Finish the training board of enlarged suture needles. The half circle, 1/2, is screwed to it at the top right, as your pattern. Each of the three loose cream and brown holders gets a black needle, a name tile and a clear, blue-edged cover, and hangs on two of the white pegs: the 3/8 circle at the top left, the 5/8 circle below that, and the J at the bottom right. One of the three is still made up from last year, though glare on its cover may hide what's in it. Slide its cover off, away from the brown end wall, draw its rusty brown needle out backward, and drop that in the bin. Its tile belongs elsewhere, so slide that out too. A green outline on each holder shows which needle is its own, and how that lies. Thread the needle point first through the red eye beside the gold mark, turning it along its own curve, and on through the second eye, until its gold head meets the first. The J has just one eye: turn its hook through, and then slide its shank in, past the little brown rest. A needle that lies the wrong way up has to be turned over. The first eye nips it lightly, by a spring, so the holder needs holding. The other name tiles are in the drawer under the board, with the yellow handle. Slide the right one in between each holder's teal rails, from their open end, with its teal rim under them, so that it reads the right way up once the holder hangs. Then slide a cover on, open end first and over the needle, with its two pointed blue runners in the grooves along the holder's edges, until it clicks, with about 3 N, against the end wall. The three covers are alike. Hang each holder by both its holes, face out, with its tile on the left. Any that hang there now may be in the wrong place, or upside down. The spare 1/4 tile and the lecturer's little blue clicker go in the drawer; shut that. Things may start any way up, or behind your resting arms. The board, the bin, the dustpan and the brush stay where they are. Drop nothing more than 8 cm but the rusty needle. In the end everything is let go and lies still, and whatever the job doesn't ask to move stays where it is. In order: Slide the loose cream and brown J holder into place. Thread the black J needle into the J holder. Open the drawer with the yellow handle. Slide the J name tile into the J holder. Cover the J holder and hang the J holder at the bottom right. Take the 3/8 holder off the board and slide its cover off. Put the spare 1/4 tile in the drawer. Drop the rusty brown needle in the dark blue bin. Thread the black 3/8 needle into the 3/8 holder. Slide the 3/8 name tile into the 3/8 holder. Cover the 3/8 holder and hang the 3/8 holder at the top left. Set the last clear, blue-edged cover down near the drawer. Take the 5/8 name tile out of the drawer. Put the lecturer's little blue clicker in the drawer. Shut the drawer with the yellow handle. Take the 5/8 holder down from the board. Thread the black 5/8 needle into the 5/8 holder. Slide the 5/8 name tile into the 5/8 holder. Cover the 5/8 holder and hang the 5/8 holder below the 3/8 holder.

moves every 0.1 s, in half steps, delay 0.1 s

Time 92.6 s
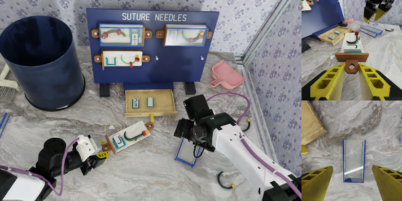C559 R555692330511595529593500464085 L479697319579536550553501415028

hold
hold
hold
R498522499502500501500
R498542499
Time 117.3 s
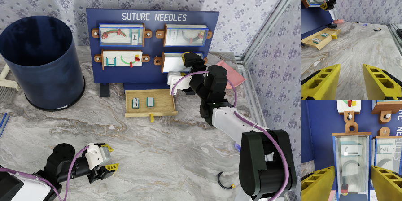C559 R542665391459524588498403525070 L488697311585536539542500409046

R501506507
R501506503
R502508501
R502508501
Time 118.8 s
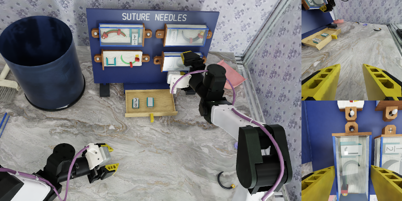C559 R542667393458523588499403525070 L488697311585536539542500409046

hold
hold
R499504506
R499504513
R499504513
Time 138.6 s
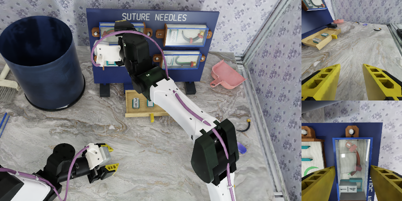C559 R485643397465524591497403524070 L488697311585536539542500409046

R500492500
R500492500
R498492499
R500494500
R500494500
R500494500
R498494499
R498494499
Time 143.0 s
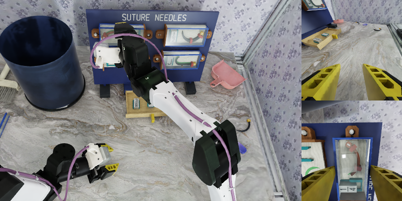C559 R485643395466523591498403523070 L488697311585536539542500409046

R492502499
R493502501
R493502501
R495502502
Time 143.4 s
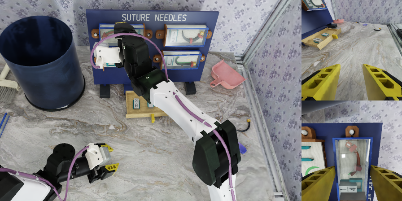C559 R485643395465524591497403524070 L488697311585536539542500409046

R497502503
hold
hold
hold
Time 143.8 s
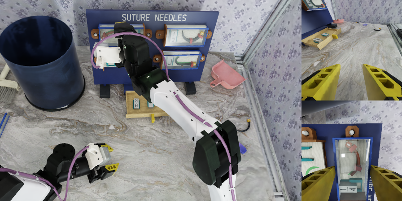C559 R485643395465524590497403525070 L488697311585536539542500409046

R501498498
R503496493500498500490
R503496493
R505494489
R505492483
R506492481
R508492475
R509490469
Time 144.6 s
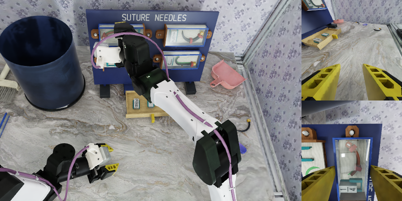C559 R485643395464524590497403525070 L488697311585536539542500409046

R509490469
R510490467
R510492467
R509492469
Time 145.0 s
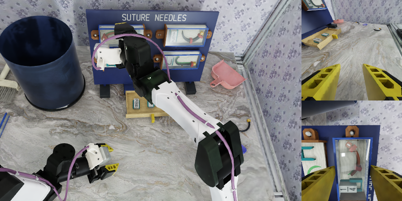C559 R485642394463524590497403524070 L488697311585536539542500409046

R509494473
R508494475
R508496477
R508496477
R508496477
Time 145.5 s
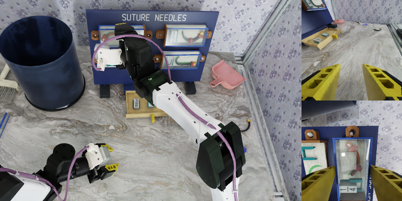C559 R485642392462523590498403524070 L488697311585536539542500409046

R508496482
R507506490500504496490
R512540503492506492490
R510574513483508489490
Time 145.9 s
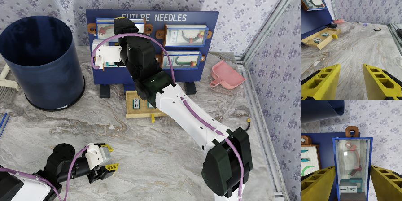C559 R484631388460514590502401516070 L488697311585536539542500409046

R507582514481506488490
R503570512483504489490
R502566512484502491490
R500560511488502493490
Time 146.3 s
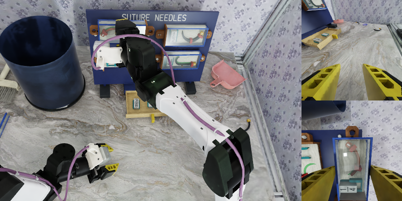C559 R485634388462518591499402519070 L488697311585536539542500409046

R499546508490500493490
R500526504494500498490
hold
R498486499
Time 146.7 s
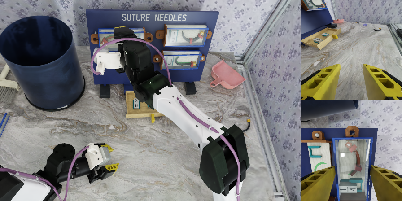C559 R485642389463525590495403525070 L488697311585536539542500409046

R498486499
R498486499
R500486500
R498486499
R498486499
R498486499
R500486500
R503482482504500502490 L493484501499492502500
R508478466504502500490 L483468504498486504500
R521484441503512503490 L472462504499478502500
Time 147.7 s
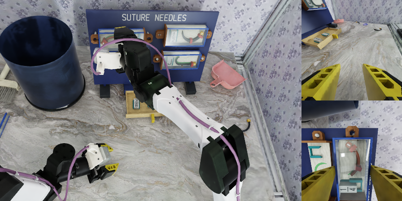C559 R485643389463525590495403525070 L487697311584536540543501410046

R532470425502524510490 L464468502500470500500
R534466419502544527490 L467504495491474501500
R536468426502560542490 L473528491487478501500
R543494436496572550490 L484522496490486498500
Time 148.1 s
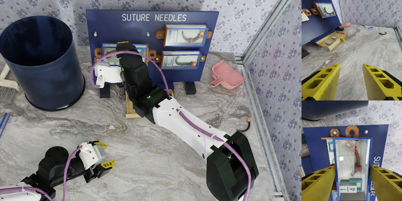C559 R488649379473529592500405530070 L483691311579534550552503415046

R553524442487578551490 L492510499494490498500
R558534444483578549490 L498498504500494496500
R561544443480578546490 L501492503502496494500
R557550444478572541490 L502492501
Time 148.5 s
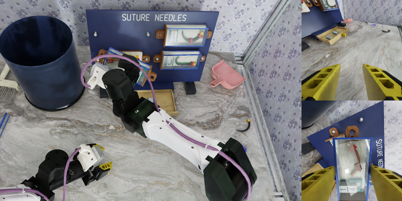C559 R491652370496531595534411530070 L482694311577537552556500417046

R549548445480568537490 L502494501
R546556448478566532490 L502494501
R548570444476564527490 L500496500
R549578440474562521490
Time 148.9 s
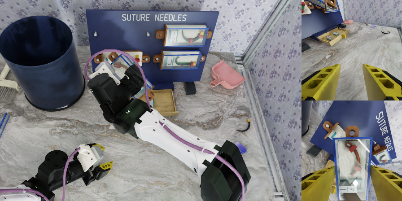C559 R494656364515541590568429521070 L482693311577535553556500417046

R553576436472562519490
R557570433474564521490
R558568429474566521490
R560570421470568524490
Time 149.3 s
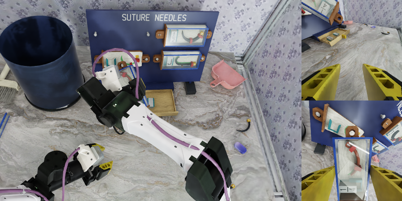C559 R496664359527553580584446508070 L482693311577535553556500417046

R555576417468570530490
R556582409464574533490
R555582406462576538490
R558582403460580537490
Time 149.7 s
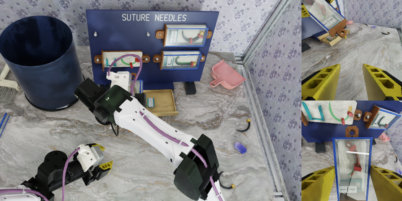C559 R498672352533569565594472482070 L482693311577535553556500417046

R558578405459582539490
R559578408460580537490
R566578411459578535490
R565558414463572530490
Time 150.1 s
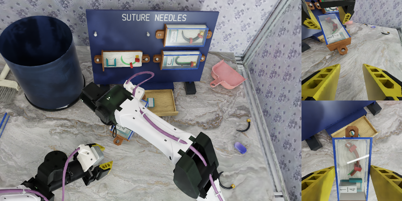C559 R501688341530588538584494447070 L482693311577535553556500417047

R551524426473566534490
R539500438481554529490
R538496442482544523490
R536496450482534512490
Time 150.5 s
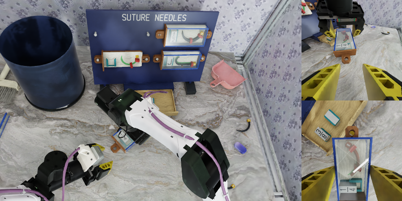C559 R504693336522594525568504426070 L482693311577535553556500417046

R538498451481526503490
R538494457484516496490
R539490460486508492490
R538484462487504490490
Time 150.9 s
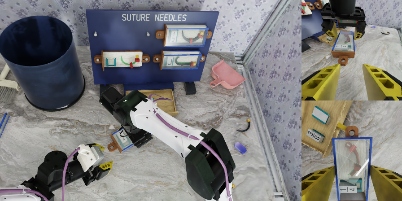C559 R504695334516597520557507418070 L482693311577535553556500417046

R540482463485502489490
R540482463486502487490
R542482463486500487490
R542484463486500487490
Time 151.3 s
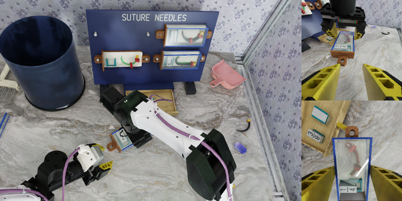C559 R504694334515597521557509418070 L482693311577535553556500417047

R539490464485500485490
R536500467485500485490
R530506471485498485490
R523506477488498488490
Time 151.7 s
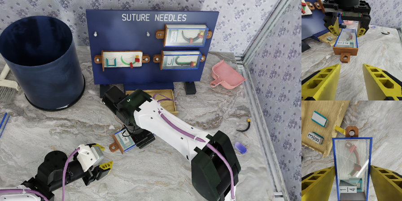C559 R507692332517597519556506417070 L482693311577535553556500417046

R516504483491498490490
R511504489494500493490
R504504495
R501504498
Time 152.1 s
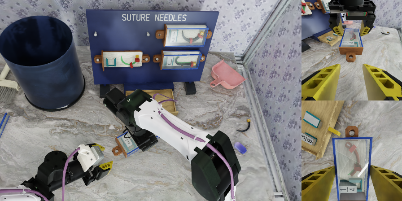C559 R509692330521597514556500417070 L482693311577535553556500417046

R497504501
R497504503
R497504503
R497504503
R497504503
R497504503
R497504503
R497504503
R498504504
R498504504
R498504504 L513502510501500498500
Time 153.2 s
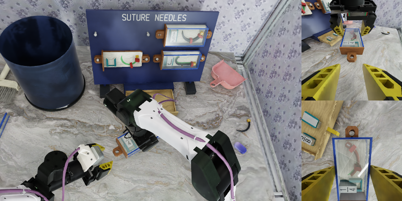C559 R510692329521597514556500417070 L482693311577535553556500417047

L528504521503502497500
L539508530504502495500
L547494542509500493500
L545476543513498490500
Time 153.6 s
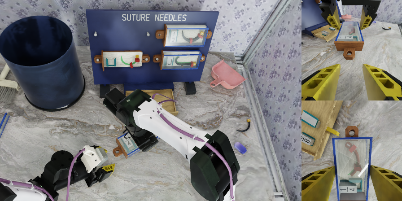C559 R510693329521597514556499417070 L484700311577540550555498417047

L540472539512498488500
L528472531509498489500
L518474525508498491500
L514472519508498491500
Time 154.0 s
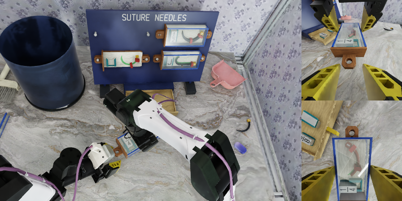C559 R510693329521597514556499417070 L488700314577539550555499416047

L514472519508498491500
L514472519508498491500
L515474517507498490500
L512478514506500492500
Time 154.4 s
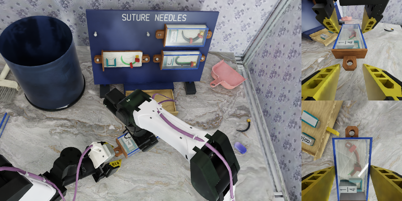C559 R510693329521597514556499417070 L489699315577537551555500417047

L507486509502500494500
L503494503
hold
hold
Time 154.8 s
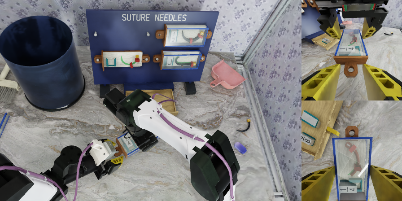C559 R509693330521597514556500417070 L490697316578534552556500417047

L498502499500500500468
L497502501500500500468
L497502501500500500483
L498502499500500500487
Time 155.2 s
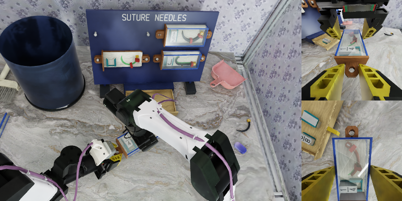C559 R509693330521597514557500418070 L490697316578533553556500417028

L501502498500500500487
L501502498499500502487
hold
hold
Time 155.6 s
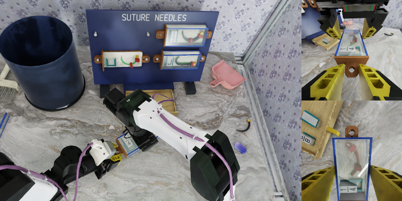C559 R509693330521597514557500418070 L490697316578533553556500417028

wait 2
R508500508
R517500516
R527500522
R535502530
R554502541 L500502496
R574500551 L499502493
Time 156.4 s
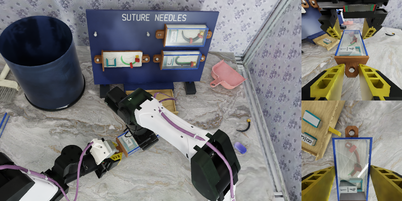C559 R509693331519597514557500418070 L490696318577534554557500418028

R596500560504504495490 L498504490
R607498565505504493490 L499504487
R598492561507502494490 L499502487
R593484561511500494490 L499498491
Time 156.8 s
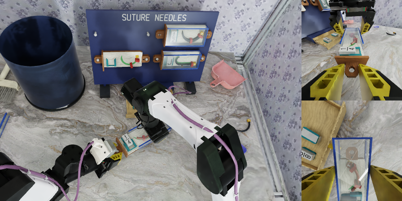C559 R520695338519598510557498418070 L490697318577535554557500418028

R593482561511500494490 L499498491
R593480561511500494490 L501498494
R586478558511498494490 L502496494
R575478554510496496490 L503496497
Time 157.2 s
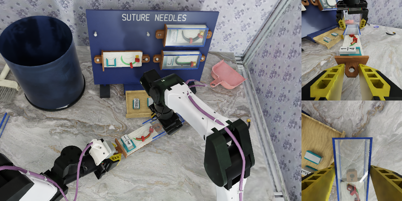C559 R533695346520597510555497416070 L490697317577535554558499418028

R548478540510492498490 L504496500
R531480530507488499490 L504494502
R515482517507488499490 L504492506
R507484509504490500490 L503492508
